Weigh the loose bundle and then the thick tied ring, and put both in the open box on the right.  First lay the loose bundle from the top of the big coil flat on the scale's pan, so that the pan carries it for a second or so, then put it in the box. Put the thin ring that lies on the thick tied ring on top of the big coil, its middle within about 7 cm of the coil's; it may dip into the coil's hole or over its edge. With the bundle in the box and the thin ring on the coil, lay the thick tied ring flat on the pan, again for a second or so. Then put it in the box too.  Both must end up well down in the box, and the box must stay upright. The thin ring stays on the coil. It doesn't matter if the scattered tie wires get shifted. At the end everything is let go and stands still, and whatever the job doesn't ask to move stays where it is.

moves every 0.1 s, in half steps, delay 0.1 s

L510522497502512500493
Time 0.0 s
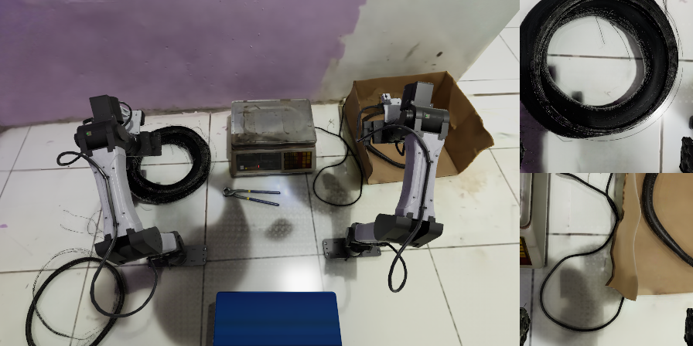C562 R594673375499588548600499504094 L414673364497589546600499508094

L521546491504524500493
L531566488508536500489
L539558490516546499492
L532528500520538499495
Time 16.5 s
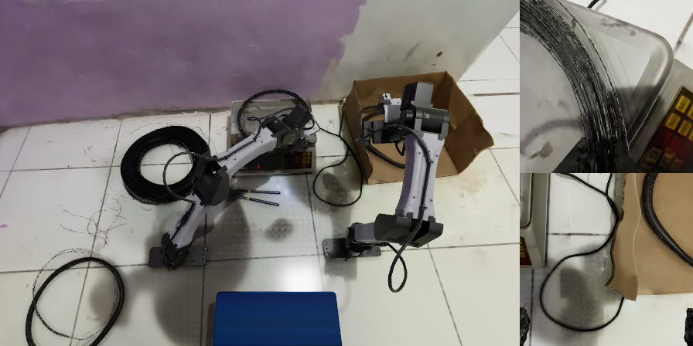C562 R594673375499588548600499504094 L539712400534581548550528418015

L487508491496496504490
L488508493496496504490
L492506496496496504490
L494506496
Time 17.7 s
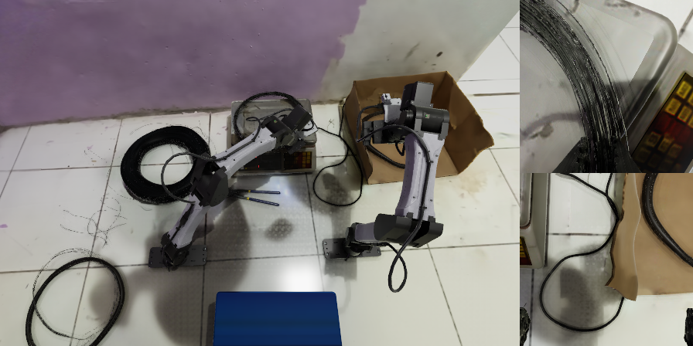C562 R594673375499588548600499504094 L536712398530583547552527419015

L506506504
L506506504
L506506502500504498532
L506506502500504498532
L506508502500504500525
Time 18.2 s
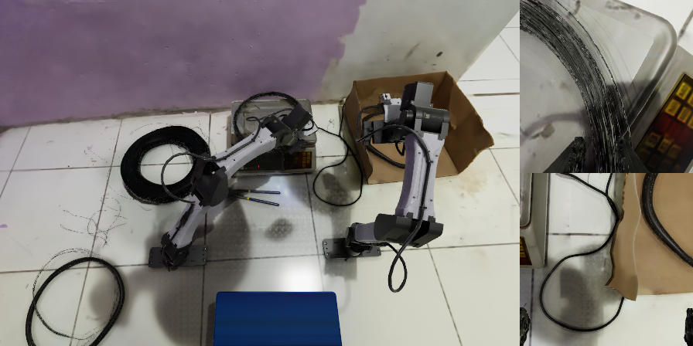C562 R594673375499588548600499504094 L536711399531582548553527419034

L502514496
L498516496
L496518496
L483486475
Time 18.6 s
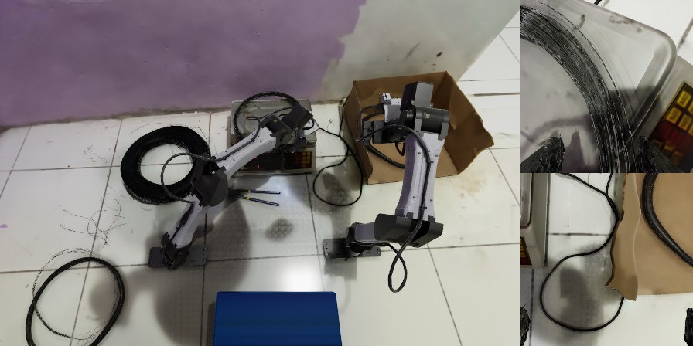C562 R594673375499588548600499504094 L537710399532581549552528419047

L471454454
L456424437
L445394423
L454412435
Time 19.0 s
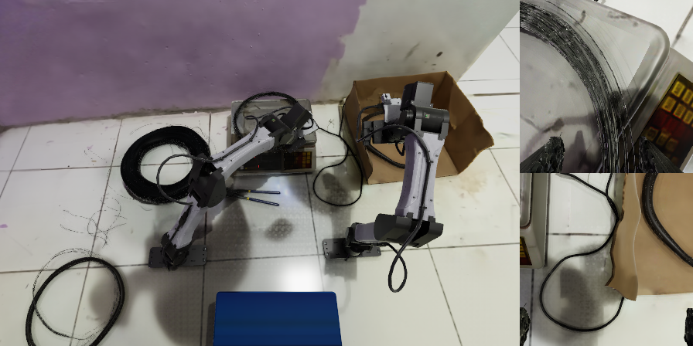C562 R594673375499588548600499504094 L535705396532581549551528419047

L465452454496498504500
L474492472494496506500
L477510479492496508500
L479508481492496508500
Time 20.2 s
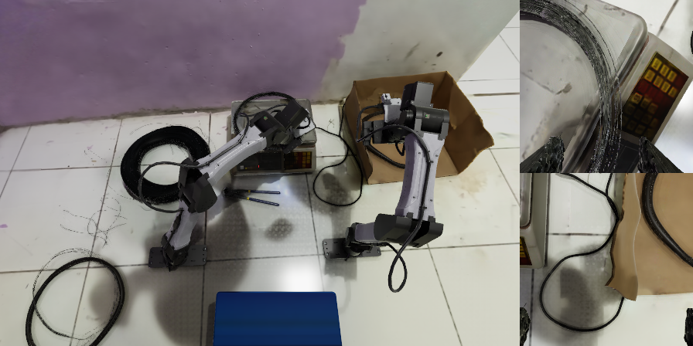C562 R594673375499588548600499504094 L530696389532582547552527419047

L500504502
L502504502
L502502502
L502502502
L502502502
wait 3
L472502500500490500500
L442500497498478500500
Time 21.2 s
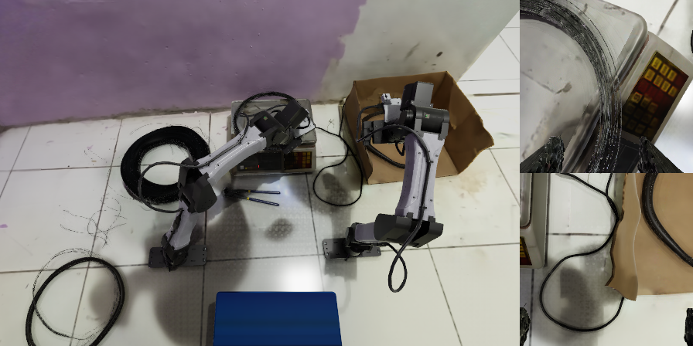C562 R594673375499588548600499504094 L530697389531583547552527419047

L432494496500474498500
L426472502504470492500
L417466511507466490500
L407472514505460490500
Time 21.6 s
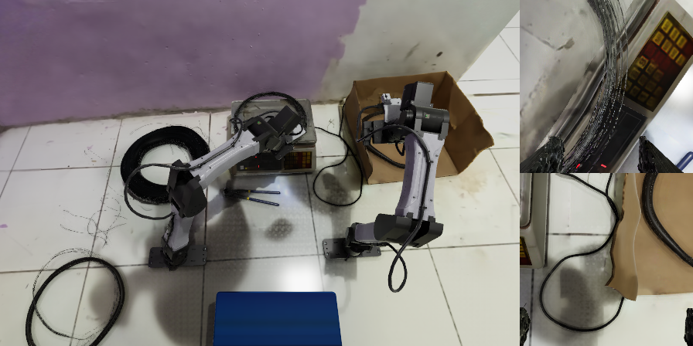C562 R594673375499588548600499504094 L520699384524585547558526423047

L435480516505470490500
L435484514504470492500
L431488510502468492500
L413488507502462492500
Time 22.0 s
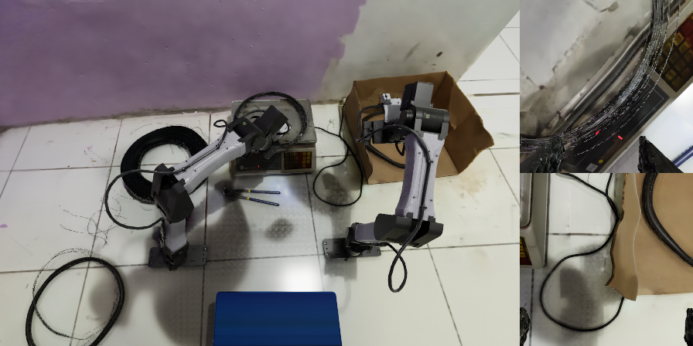C562 R594673375499588548600499504094 L508697384518585550569525432047

L433484510504470492500
L429482508504470494500
L426486506502468494500
L408494502500462496500
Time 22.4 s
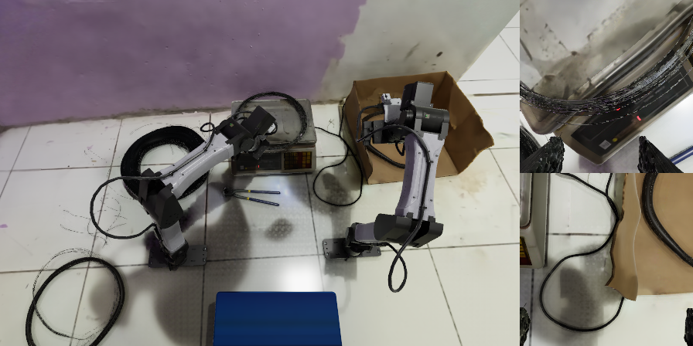C562 R594673375499588548600499504094 L497695383513584552579524443047

L426492504500470496500
L424492499500470498500
L416496495498468498500
L400502492496464500500
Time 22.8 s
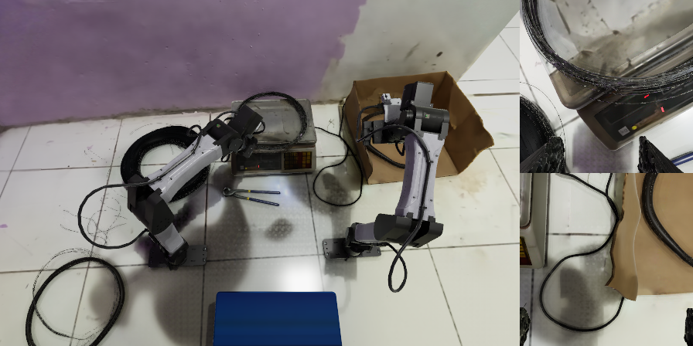C562 R594673375499588548600499504094 L487694384507583555587522456047

L418500493496470502500
L420498491498470502500
L417502489496470500500
L397504488496464500500
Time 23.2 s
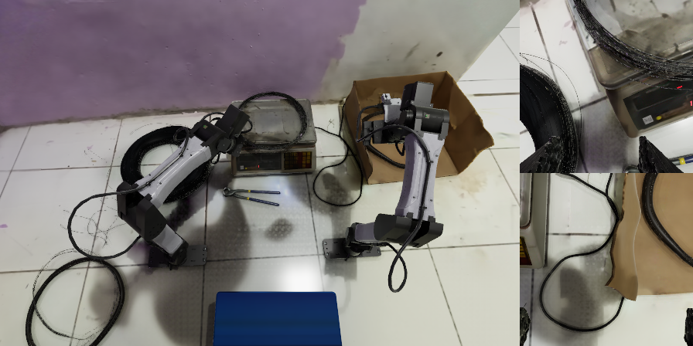C562 R594673375499588548600499504094 L475693383501583555593520469047

L416500491496472502500
L421498489496472502500
L419502487496470502500
L401506484494464500500
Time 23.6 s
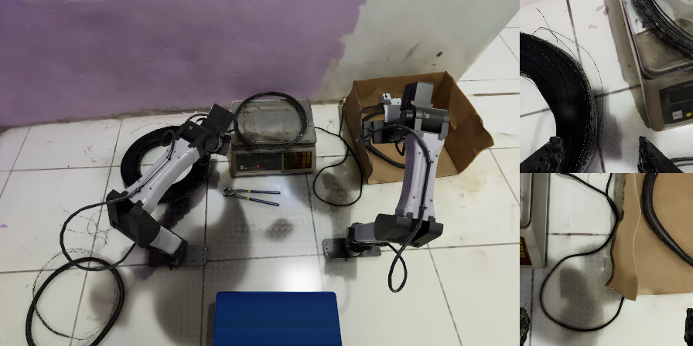C562 R594673375499588548600499504094 L463692382494584555597518482047

L419504485496472502500
L421502483496472500500
L419504481494472500500
L401506478494466500500
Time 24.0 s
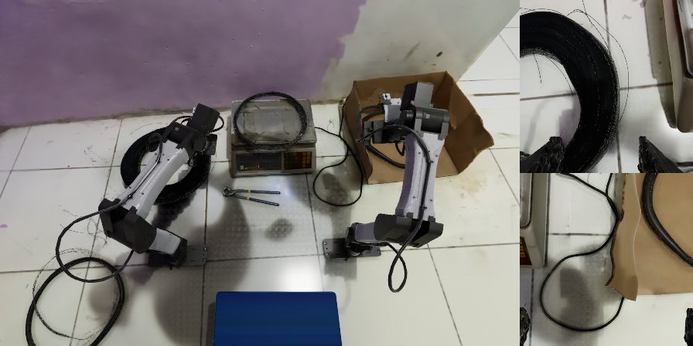C562 R594673375499588548600499504094 L451692381487584553598517497047

L423504479494474500500
L429506476494474500500
L425506473494472500500
L408510470492466498500
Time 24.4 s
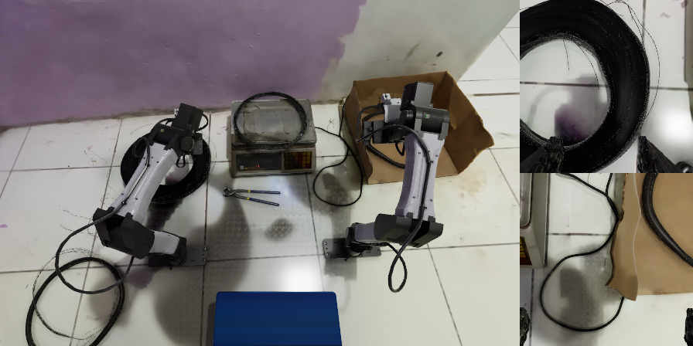C562 R594673375499588548600499504094 L439691379481584551598516511047

L402508466494462498500
L406506462494464496500
L414508461494466496500
L416510459494466496500
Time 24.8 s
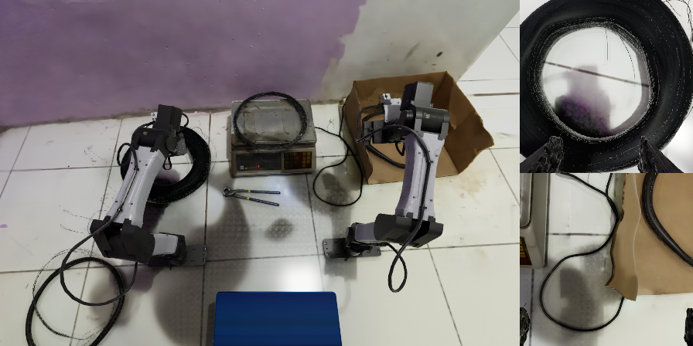C562 R594673375499588548600499504094 L424691375472584546594515531047

L418512457494466494500
L424512457494468494500
L427512455494466492500
L429512454495466490500
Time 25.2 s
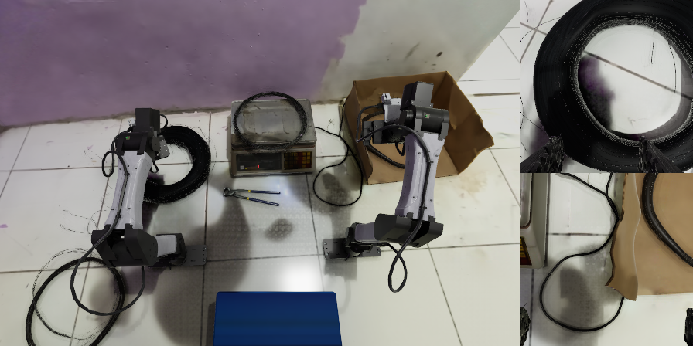C562 R594673375499588548600499504094 L409691370463584540586514549047

L435514454495468490500
L437514450497468490500
L439516446497468490500
L443514448499470490500
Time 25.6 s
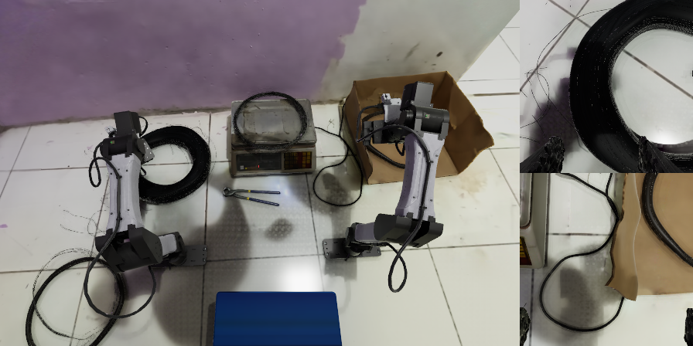C562 R594673375499588548600499504094 L396691363458584533575513565047

L443514446499470490500
L443516446501468488500
L449514451501470490500
R481510519500498500494 L449514449501470490500
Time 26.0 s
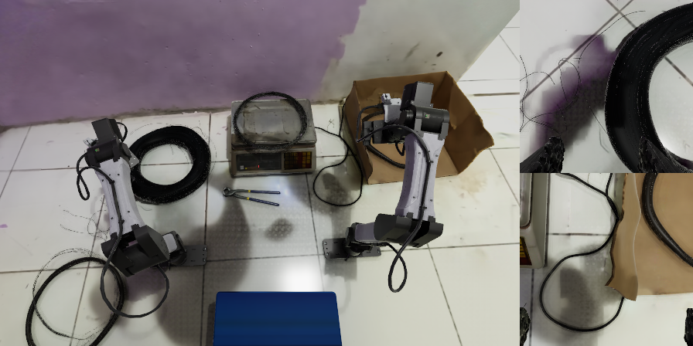C562 R594673375499588548600499504094 L385692354454585524561511578047

R462518540500496500494 L449514447503470490500
R455524549 L451514449505470490500
R452532563500500500493 L453514449504472492500
R456532567502504500493 L457510453506474492500
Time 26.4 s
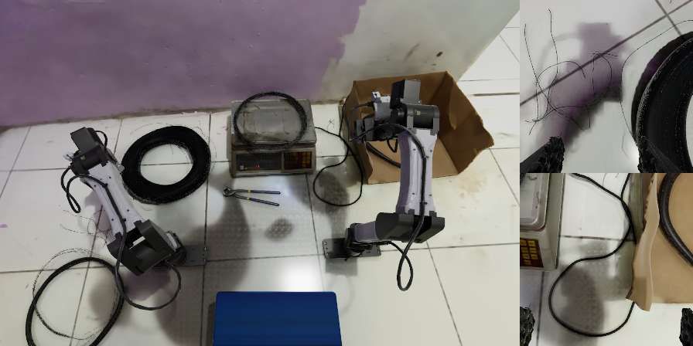C562 R587675378495588547600500510087 L376694344452586515546510588047

R452530573504504498500 L453510453508472494500
R466522558504506498500 L466506470508480496500
R466522560506506498492 L466508470508480496500
R462524562506504498492 L462508466508478496500
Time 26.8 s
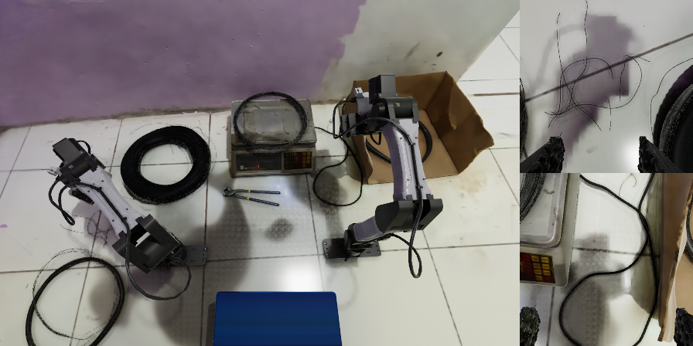C562 R579680387494589545599500512080 L369695336451587509532509594047

R450528571 L451510451508472496500
R462522560 L462510468508480496500
R462518562506504500493 L464514468508480496500
R460510566508504500493 L460516464508478494500
